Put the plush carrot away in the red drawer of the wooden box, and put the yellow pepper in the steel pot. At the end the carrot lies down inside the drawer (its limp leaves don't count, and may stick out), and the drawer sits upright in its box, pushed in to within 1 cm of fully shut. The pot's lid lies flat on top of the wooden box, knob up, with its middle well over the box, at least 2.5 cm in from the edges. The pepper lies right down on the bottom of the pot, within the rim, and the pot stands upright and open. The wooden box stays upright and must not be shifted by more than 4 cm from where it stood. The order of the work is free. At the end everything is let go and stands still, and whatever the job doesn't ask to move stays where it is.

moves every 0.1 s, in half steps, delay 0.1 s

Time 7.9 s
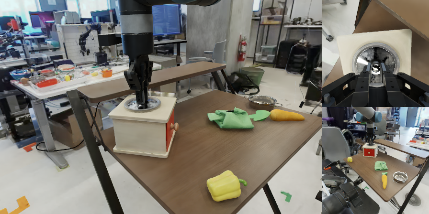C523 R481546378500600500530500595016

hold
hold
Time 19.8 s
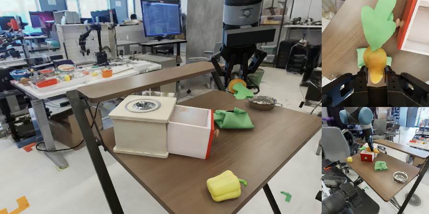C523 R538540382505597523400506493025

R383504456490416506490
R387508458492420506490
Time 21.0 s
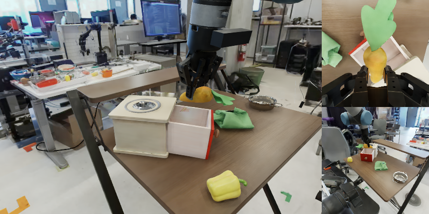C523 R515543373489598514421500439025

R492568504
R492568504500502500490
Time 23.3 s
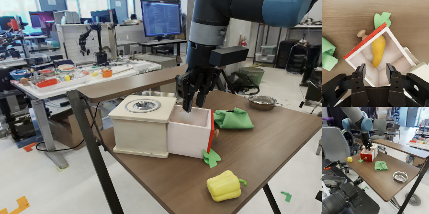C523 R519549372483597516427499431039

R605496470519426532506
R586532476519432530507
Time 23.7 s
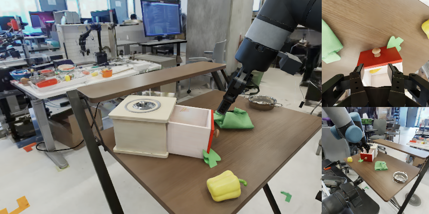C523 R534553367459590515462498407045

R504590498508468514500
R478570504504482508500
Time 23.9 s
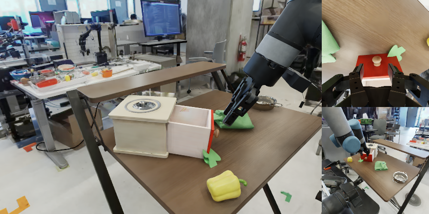C523 R535561367453588512473499404046

R466544509502490504500
R454516513
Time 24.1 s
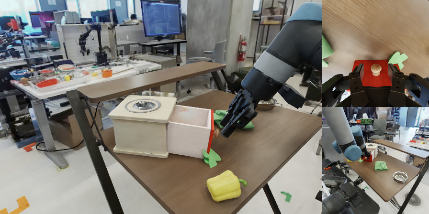C523 R532566367452587511477500403046

R450506513
R440500513
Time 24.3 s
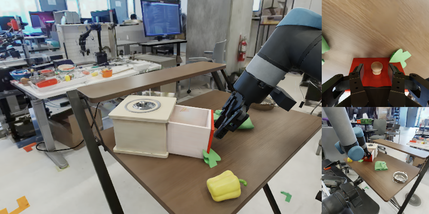C523 R527567369451587511477500403046

R434500515
R428502515
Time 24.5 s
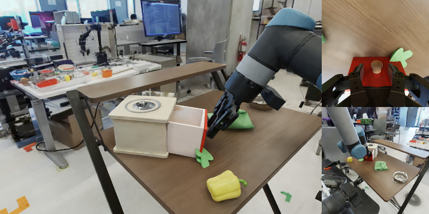C523 R522567370451587511478500403046

R428500515
R432500515
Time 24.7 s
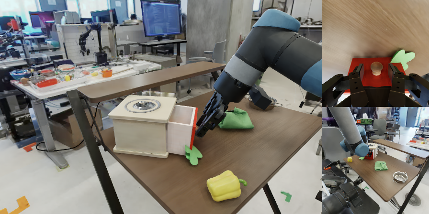C523 R515567371451587511478500403046

R436500515
R448502513
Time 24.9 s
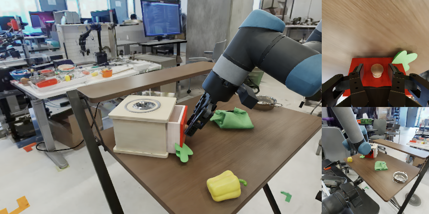C523 R509567373451587511478500403046

R456502509
R466502507
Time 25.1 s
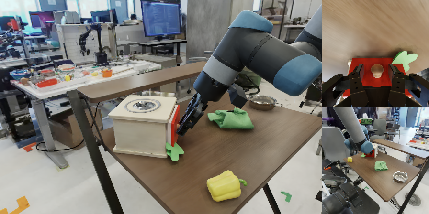C523 R505567374451587511478500403046

R466500507
R478500504
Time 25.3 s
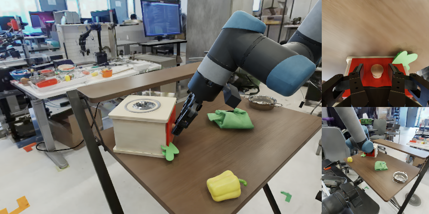C523 R502567374451587511478500403046

R490500502
hold
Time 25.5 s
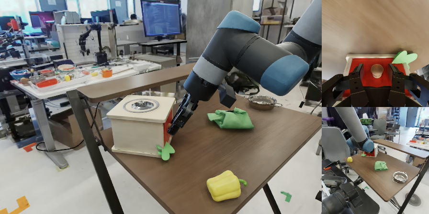C523 R501567374451587511478500403046

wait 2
R516484496
R534468489
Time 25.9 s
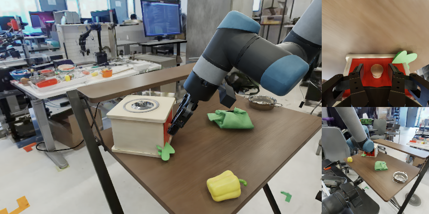C523 R501566374452587511478500403046

R555452465500494492507
R563450443500488484507
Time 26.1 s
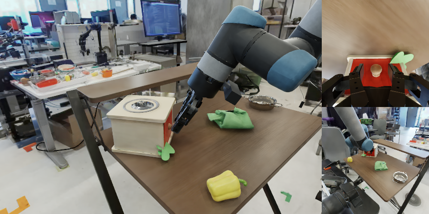C523 R506563372452587510478500402046

R562464405499478470513
R556482381499472462507
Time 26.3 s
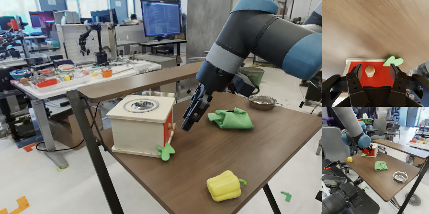C523 R512559365459591507484501401053

R550494363499466456512
R550494363499466454506
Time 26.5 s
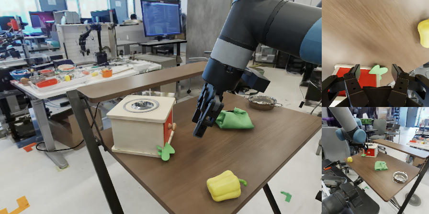C523 R517559353472596503494502400059

R546494371499470458511
R544494381499472460506
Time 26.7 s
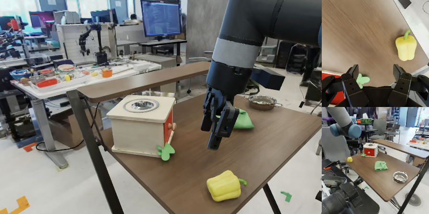C523 R521558340486599501505501400065

R530496413499480472507
R523496438500484480500
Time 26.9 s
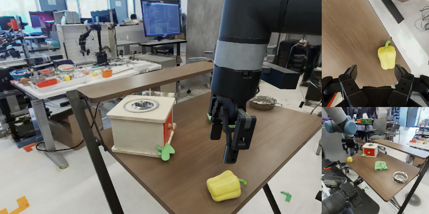C523 R524558331497600500513500401070

R510496474502494492500
R504494488
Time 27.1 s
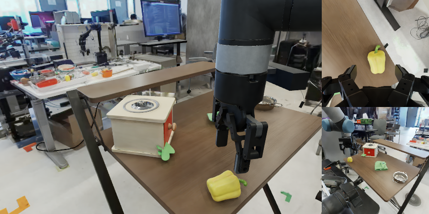C523 R526558328500600500515500401072

R498496500
R498496500
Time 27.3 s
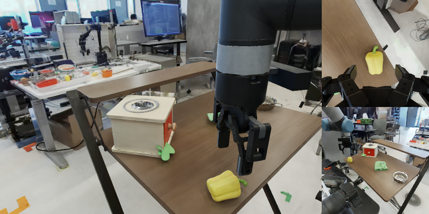C523 R526558328501600500515500401072

hold
hold
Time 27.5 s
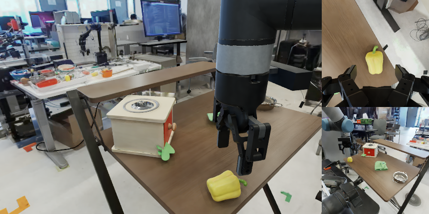C523 R525558328500600500515500401072

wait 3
R500520500500494500500
R498540502500490500500
